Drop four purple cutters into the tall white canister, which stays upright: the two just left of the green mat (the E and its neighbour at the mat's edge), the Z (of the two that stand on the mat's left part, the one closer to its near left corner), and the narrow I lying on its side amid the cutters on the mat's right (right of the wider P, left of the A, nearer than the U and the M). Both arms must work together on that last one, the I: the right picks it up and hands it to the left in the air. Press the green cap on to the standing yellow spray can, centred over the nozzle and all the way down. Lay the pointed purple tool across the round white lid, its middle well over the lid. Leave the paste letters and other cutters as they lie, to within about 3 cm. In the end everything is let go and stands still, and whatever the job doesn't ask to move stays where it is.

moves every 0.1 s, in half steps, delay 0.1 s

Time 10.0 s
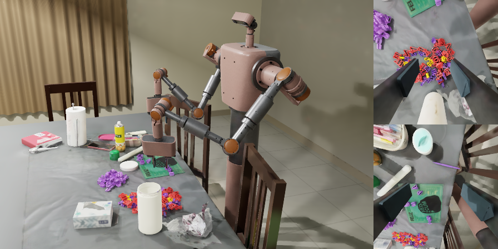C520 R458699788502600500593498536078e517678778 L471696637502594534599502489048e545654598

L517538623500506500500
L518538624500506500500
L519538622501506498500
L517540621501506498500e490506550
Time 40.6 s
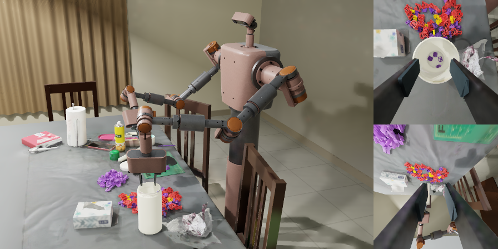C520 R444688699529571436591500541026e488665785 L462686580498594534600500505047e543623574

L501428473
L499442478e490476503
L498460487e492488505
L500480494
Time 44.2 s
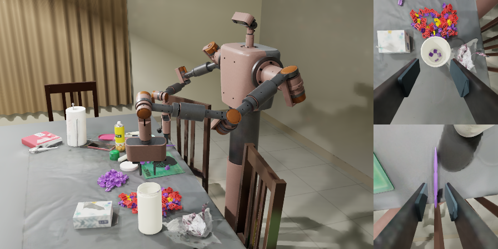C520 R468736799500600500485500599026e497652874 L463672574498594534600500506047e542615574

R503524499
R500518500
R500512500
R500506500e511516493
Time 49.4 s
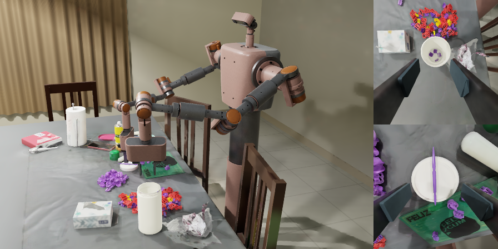C520 R418726724499600502514499599077e472649786 L463672574498594534600500506047e542615574

R442448564503538514500e491502535
R434472576506538513500e495504530
R432486580504536512500
R436504575503532510500
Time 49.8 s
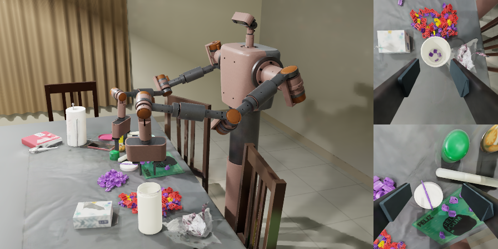C520 R405716737491599505540499592077e468647793 L463672574498594534600500506047e542615574

R441516568503530510500
R465522543504520508500
R484524520503510503500
R493516508502506501500
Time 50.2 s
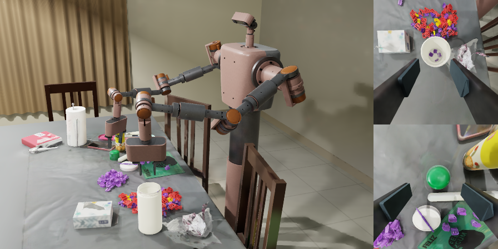C520 R395719750486599510557499582077e467647797 L463672574498594534600500506047e542615574

R497506503e510510489
Re510510491
R503500497
hold
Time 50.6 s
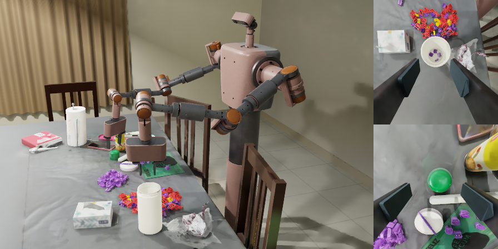C520 R394720750486598510558500581077e468647795 L463672574498594534600500506047e542615574

hold
hold
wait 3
R502522505500506500500
R505542510500512500500
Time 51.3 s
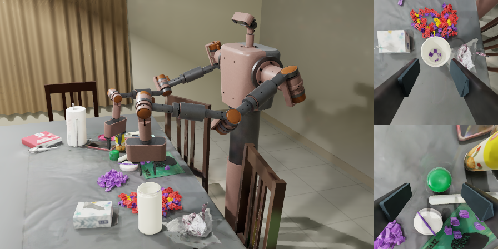C520 R394721750486598511559500581077e468648795 L463672574498594534600500506046e542615574

R502556511500514500500
R498562510500514500500
R499548508500508500500
R501534504
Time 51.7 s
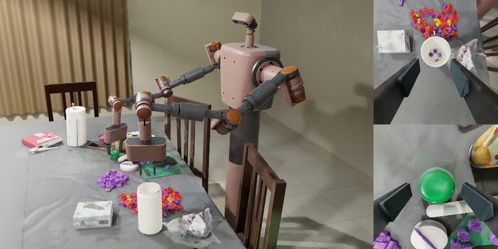C520 R394732752487598512566500575077e470649793 L463672574498594534600500506046e542615574

R499520502
R499508502
R498502499
hold
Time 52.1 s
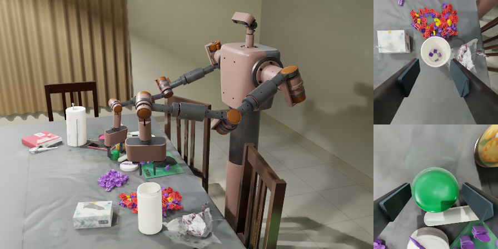C520 R394735753487598512567500574077e470649792 L463672574498594534600500506046e542615574

hold
hold
hold
R500500500500500500460
R500500500500500500460
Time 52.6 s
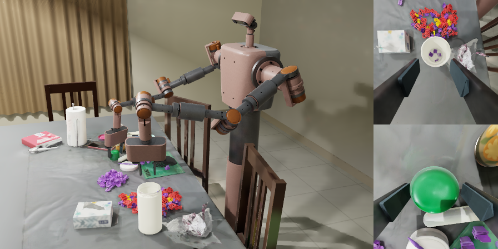C520 R394736753487599512567500574068e470649791 L463672574498594534600500506046e542615574

R500500500500500500460
R500500500500500500460
R500500500500500500460
R500500500500500500460
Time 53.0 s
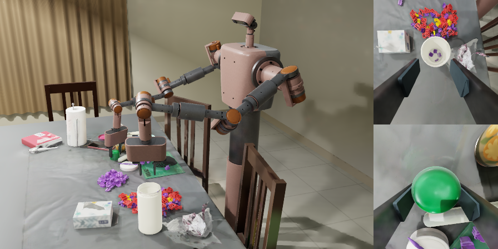C520 R394736753487599512567500574058e470649792 L463672574498594534600500506046e542615574

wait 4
R500480500
R500458500
R501428498
R497404501
R497388501
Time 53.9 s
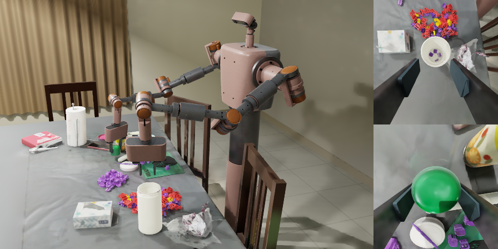C520 R395726753488598513566499575058e469649794 L463672574498594534600500506046e542615574

R497380503
R500376506
R502376507e484474503
R506380513e487476502
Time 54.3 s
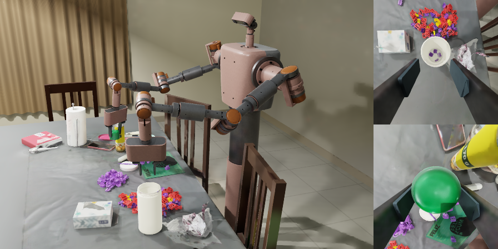C520 R396701754488598513566499575058e465643798 L463672574498594534600500506046e542615574

R513382516
R519408524
R522434534
R519474528
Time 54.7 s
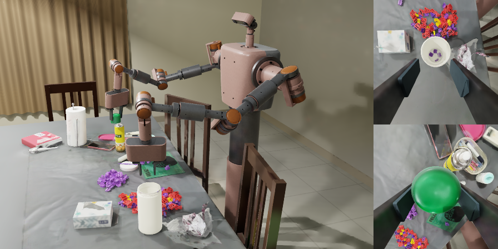C520 R399679758487598512566500575058e463639801 L463672574498594534600500506046e542615574

R515504523e515530506
R512510515e517528495
R508508507
hold
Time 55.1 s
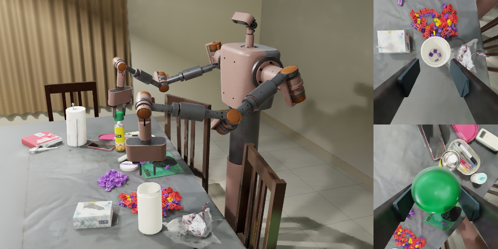C520 R402679763487598512567499574058e464643803 L463672574498594534600500506046e542615574

hold
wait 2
R494500521
R489500541
R485500563
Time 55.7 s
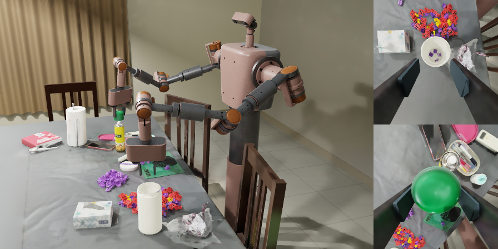C520 R401678764487598512566500575058e464644805 L463672574498594534600500506046e542615574

R483502577
R485518563e510518531
R491536541e516528514
R498540518
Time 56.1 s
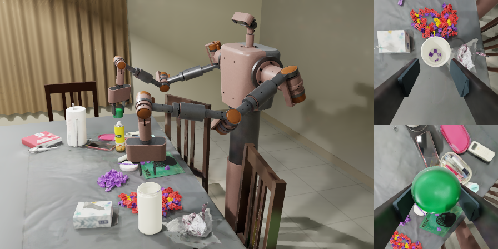C520 R398680778487598512567500574058e465646812 L463672574498594534600500506046e542615574

R500534506
R502528501
R502524501
R500524500
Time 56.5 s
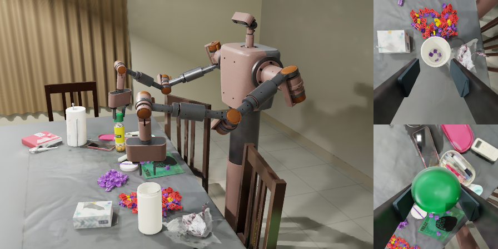C520 R398687779487598512566500575058e468650813 L463672574498594534600500506046e542615574

R500524500e510516489
R502526501e513516488
R501526496
R501524498
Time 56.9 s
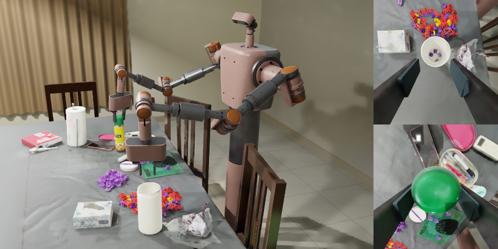C520 R398692779487598512567500574058e469652812 L463672574498594534600500506046e542615574

R500522500
R500514500
R500504500
R502506501
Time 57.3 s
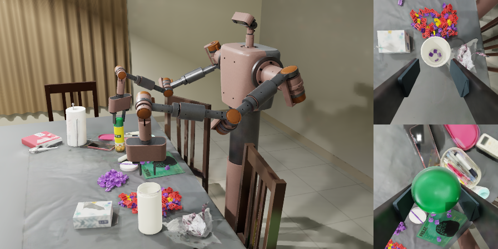C520 R397694779486598511567501575058e470653812 L463672574498594534600500506046e542615574

R502506501
R502504501
R502504501
R500506500
R502506501
R502504501
R502504501
R502506501
R500506500
R502504501
R502504501
R502506501
R502498501
R500488500
R502484501
R500482500
R500490500
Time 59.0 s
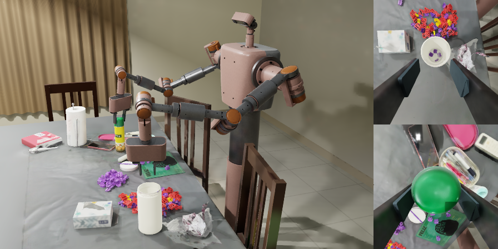C520 R398693780488598512567499575058e470653812 L463672574498594534600500506046e542615574

R498496499
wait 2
R500504500
R500510500
R500514500
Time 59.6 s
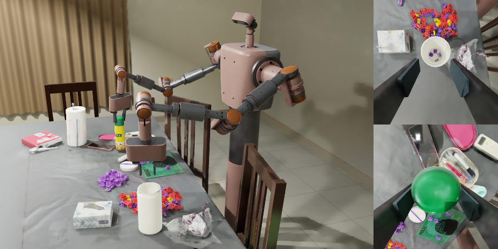C520 R398693780487598512567499575058e470653812 L463672574498594534600500506046e542615574

R500514500
R502508501
hold
hold
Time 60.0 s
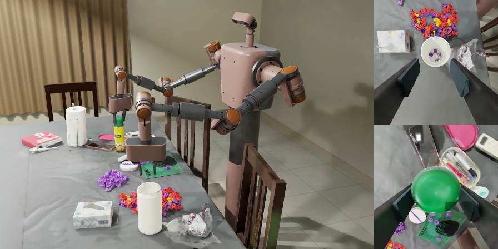C520 R398694779487598512567500575058e470653812 L463672574498594534600500506046e542615574

hold
R501500498500500500521
R500500500500500500521
R501494498500500500512
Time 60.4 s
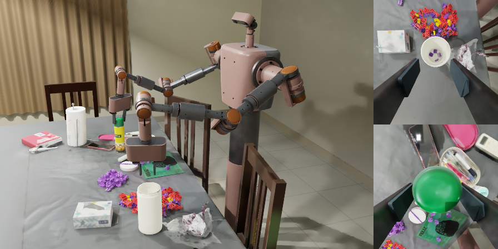C520 R398694779487598512567500575071e470653812 L463672574498594534600500506046e542615574

R501484498
R503472497
R503462497
R502444494
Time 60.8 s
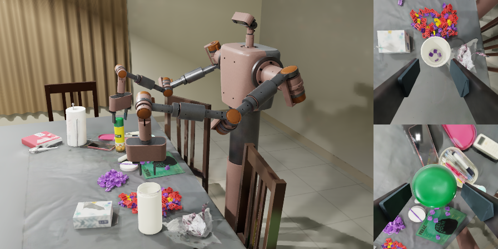C520 R399691779488598512567499575078e469652812 L463672574498594534600500506046e542615574

R505430493e485476477
R505442493e489480477
R503458492
R499478497
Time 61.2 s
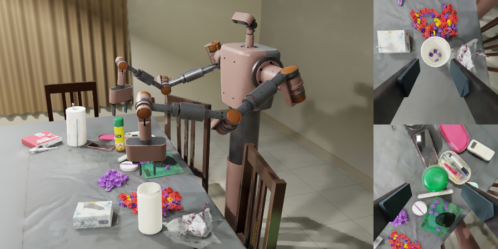C520 R400679778487598512567499574078e467649809 L463672574498594534600500506046e542615574

R498494499
hold
hold
hold
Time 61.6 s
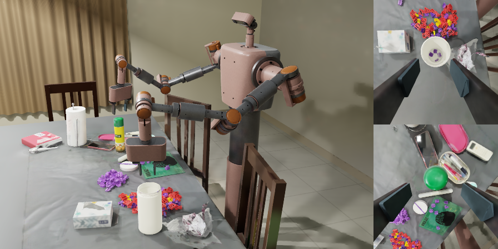C520 R400678778487598512567500574078e466648809 L463672574498594534600500506046e542615574

hold
hold
hold
hold
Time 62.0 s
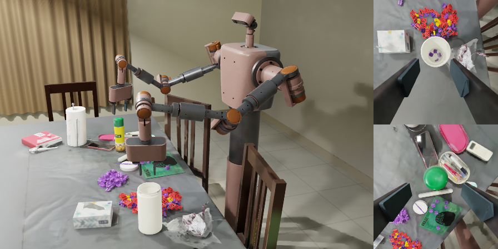C520 R400678778487598512567500574078e466648809 L463672574498594534600500506046e542615574

hold
hold
hold
hold
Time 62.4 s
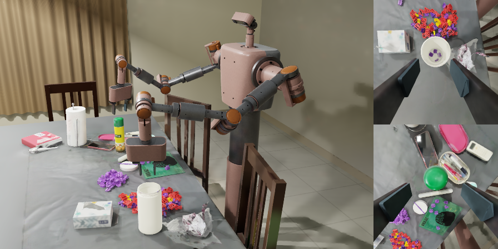C520 R400678778487598512567500574078e466648809 L463672574498594534600500506046e542615574

hold
hold
hold
hold
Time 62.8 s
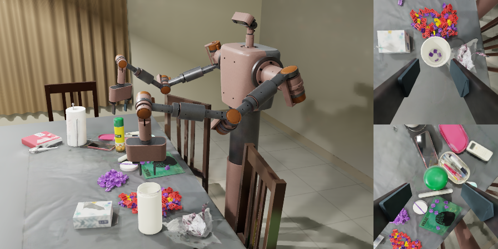C520 R400678778487598512567500574078e466648809 L463672574498594534600500506046e542615574

done
